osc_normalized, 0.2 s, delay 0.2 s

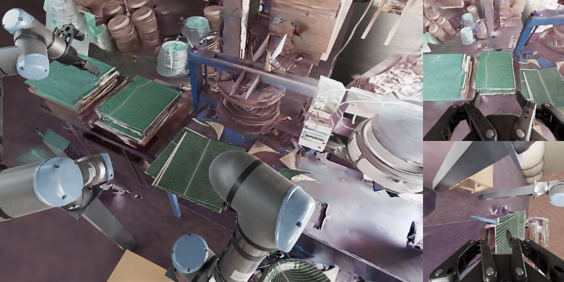R 284 -326 26, -9 78 -62, -7 62 78, 45. L 370 370 462, 48 2 -88, 1 -100 -2, 88. Camera -128 -456 1061, 54 29 -79, 47 -88 0

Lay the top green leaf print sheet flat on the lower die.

[-0.002, 0.017, -0.011, 0.000, 0.000, 0.000, 0.05, 0.000, 0.000, 0.000, 0.000, 0.000, 0.000, -1.00]
